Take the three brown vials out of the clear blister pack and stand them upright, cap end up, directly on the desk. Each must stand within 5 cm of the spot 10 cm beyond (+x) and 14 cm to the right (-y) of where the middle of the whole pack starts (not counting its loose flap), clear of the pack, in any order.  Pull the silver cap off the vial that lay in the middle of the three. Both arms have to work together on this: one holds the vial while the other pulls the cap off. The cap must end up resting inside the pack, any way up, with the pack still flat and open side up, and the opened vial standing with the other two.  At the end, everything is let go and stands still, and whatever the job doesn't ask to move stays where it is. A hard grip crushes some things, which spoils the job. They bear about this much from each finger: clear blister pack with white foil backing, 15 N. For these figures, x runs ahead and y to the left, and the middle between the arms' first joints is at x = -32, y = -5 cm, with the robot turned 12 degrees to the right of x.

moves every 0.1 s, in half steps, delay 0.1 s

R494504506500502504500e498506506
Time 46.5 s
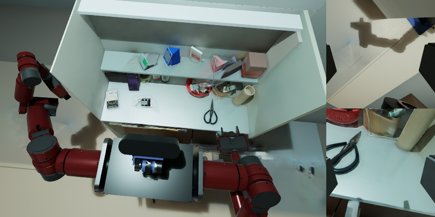C569 R609774323507538592596472504077e598741193 L375719353499600500568501427078e346702326

R481514521501504516500e493524521
R459524545500504528500e489544541
R435530569501506540500e485562565
R406528589502504550500e478572586
R377522603498496554500e475574606
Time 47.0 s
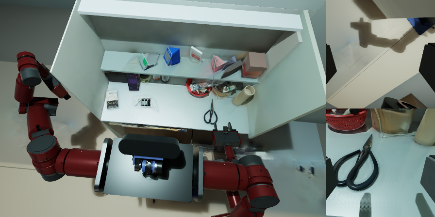C569 R597780335501540592600498500077e595749203 L375719353499600500568501427078e346702326

R352506613496490554500e475570622
R331488612494484551500e473558634
R317470603491478547500e472544640
R316456587489474541500e474528640
R328448566490472531500e475514632
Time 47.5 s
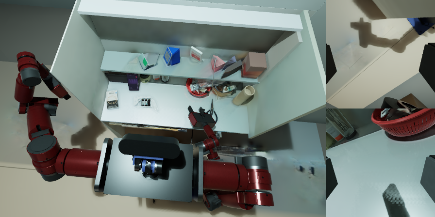C569 R553781362468542585588546510077e588764235 L375719353499600500568501427078e346702326

R349446547491474521500e478502616
R376452531491476513500e481494598
R409462518495482508500e485490573
R451476509498490504500e493494541
R482492503e497498516
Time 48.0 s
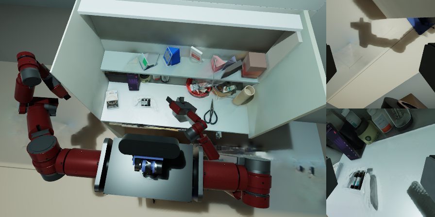C569 R519770371445543572576561523077e584765261 L375719353499600500568501427078e346702326

R496496502
hold
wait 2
L502506498498500498500e500506498
L507522489493502490500e500524494
L514544477487502483500e501548486
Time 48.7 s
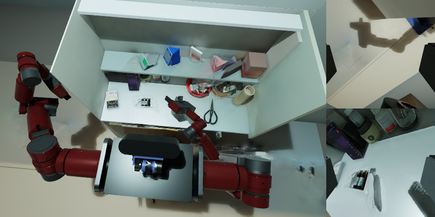C569 R519770371444543571576561523077e583764263 L375720352501600499568498427078e346704325

L520562467480502475500e502570478
L523574454476500470500e504584466
L524582442474498466500e503594452
L521582434473494462500e504598438
L519576426473490462500e505596425
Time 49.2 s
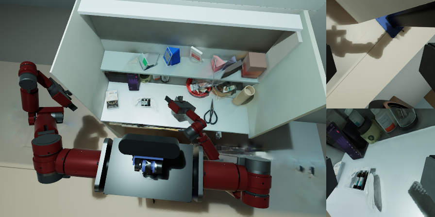C569 R519770371444543571576561523077e583764263 L381740339532592478562462432078e347726314

L516570421473488464500e506588417
L510562421476488468500e506576411
L507552423478486473500e504562410
L503540430482484477500e504550414
L500530440487486481500e505538425
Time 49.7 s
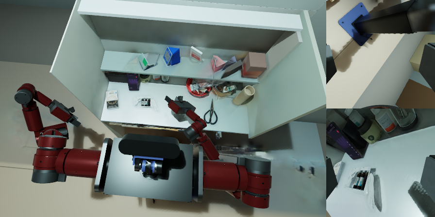C569 R519770371444543571576561523077e583764263 L384755319561572467554432450078e348744293

L501520454489488487500e504524444
L500512474494494494500e502512466
L499504490e501504488
hold
hold
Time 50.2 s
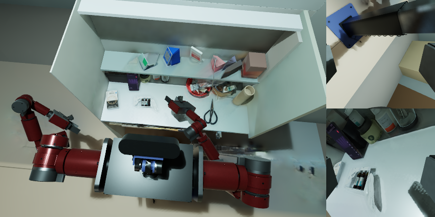C569 R519770371444543571576561523077e583764263 L384757312566567467552427456078e350750283

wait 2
L512508501494496498500e508508495
L546530501481486493500e525524484
L588558496463474491500e548544467
L625578487449466490500e571556451
L659586479441462488500e590560436
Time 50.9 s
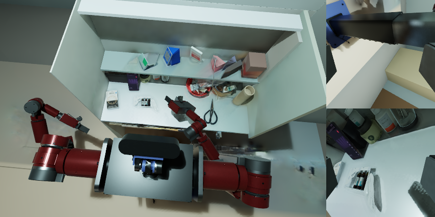C569 R519770371444543571576561523077e583764263 L402769313576555465554417487078e360756276

L680584467435460487500e605554422
L692572458435460487500e614544416
L692552458437462488500e616528416
L678530461445468490500e609514424
L652510471455472489500e596502435
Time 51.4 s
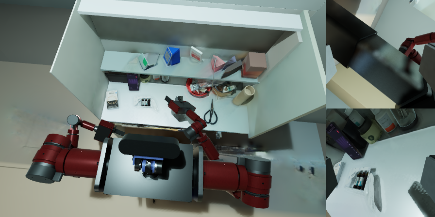C569 R519770371444543571576561523077e583764263 L451787305592528474538425554078e385767258

L615498482467478490500e575496451
L567494487482488495500e544496471
L524496494494496498500e517498489
L504500498
hold
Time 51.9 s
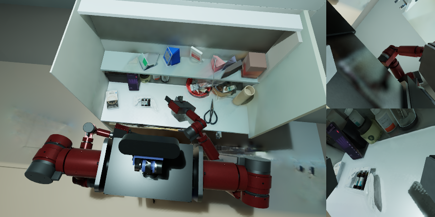C569 R519770371444543571576561523077e583764263 L467786303596521481528433569078e398767250

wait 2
L506500500502504500500e503502510
L518504499506516506500e510506531
L532506500515528513500e518510559
L541506507525540518500e528508582
L537510515532548526500e535504604
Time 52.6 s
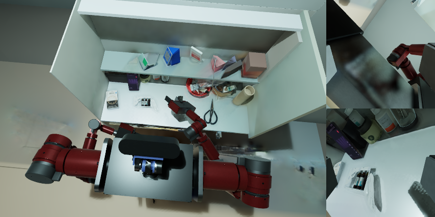C569 R519770371444543571576561523077e583764263 L473789302587533464548430553078e402767261

L528508530540550531500e538494614
L515506547547548539500e542482619
L505498568553544544500e544470619
L494486583555538546500e544460611
L486474591553530542500e541454597
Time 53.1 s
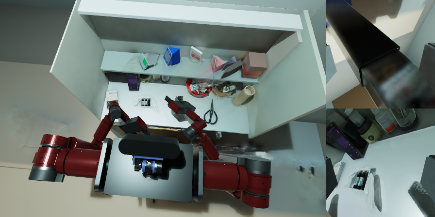C569 R519770371444543571576561523077e583764263 L475790316545579459586449494078e412763289

L486466587547522537500e534456580
L489466569538514527500e524462558
L495476542523508516500e514478533
L499490516508502505500e507490512
L500496502
